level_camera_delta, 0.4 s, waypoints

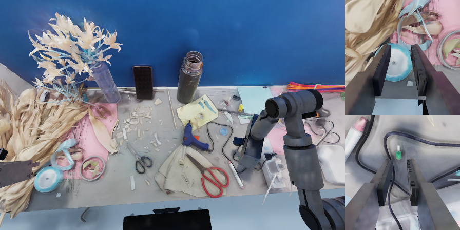R 319 587 115, 19 97 -17, 45 7 89, 16. L -394 484 59, -3 96 29, 100 1 9, 21. Camera 622, 5 90 44, 100 -6 0

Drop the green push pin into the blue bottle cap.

R499520501500500500499 L500500500500500500499
